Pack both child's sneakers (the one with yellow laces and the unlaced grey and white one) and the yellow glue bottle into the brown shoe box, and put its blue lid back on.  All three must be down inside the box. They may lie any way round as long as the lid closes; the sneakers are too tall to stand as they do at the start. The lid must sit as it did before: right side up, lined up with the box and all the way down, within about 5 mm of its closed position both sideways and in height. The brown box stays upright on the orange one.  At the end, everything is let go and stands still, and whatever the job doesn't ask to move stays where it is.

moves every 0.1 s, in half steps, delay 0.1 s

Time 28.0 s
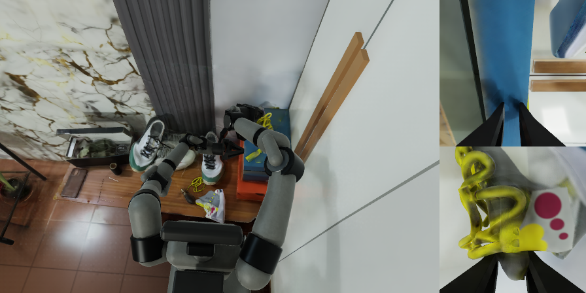C560 R543725420575549545434545561024e541656325 L529767395600499491499400499014e440731339

hold
hold
hold
R502500500504510508490 L470500496
R502500500511520513490 L440498494
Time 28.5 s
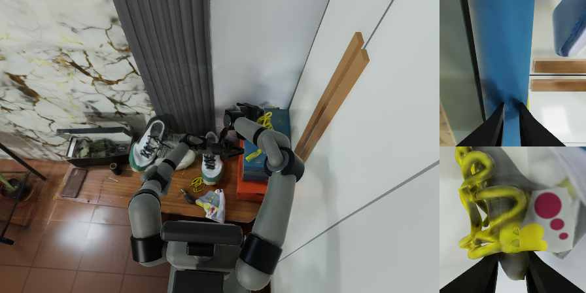C560 R543724420575549545435544562024e541656324 L528767394600499491499400499014e439731338

R504504500511520513490 L436498498
R502510498509520513490 L436500498
R500512496509522515490 L436492494
R500508498509520513490 L444488495
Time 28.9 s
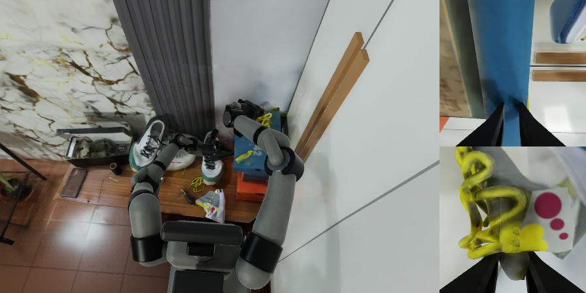C560 R544723420576553538440533573024e542657325 L516767393600501491501400499014e431731336

R500508498509520513490 L436494498
R500508498509522515490e482504507 L434490496
R498508498507518514490e480502505 L442490497
R494506500509518511490 L436494500
